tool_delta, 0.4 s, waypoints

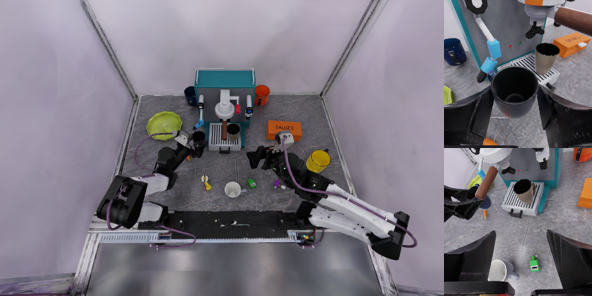R 134 713 390, -42 26 87, 89 31 34, 84. L -115 791 501, 58 -3 81, 81 0 -58, 64. Camera 951, -1 87 50, 100 1 0

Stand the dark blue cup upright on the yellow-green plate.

R500500500 L502377453493498499459
